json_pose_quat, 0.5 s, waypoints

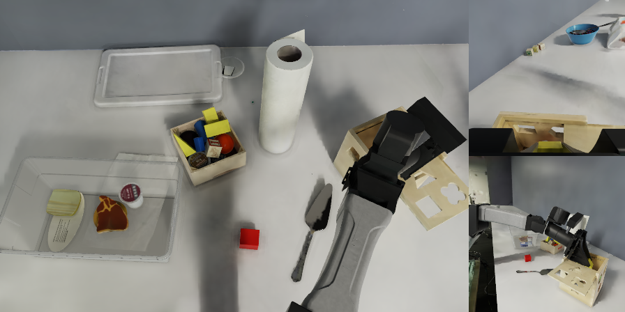R 527 -360 144, 56 -76 -33, -82 -55 -15, 27. Camera 142 -8 780, 51 0 -86, -2 -100 -1
{"arm": {"position": [0.527, -0.360, 0.144], "rotation": [0.218, 0.695, -0.424, 0.538], "gripper": 0.027}}

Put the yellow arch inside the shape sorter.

{"arm": {"position": [0.556, -0.346, 0.127], "rotation": [0.221, 0.734, -0.418, 0.488], "gripper": 0.021}}
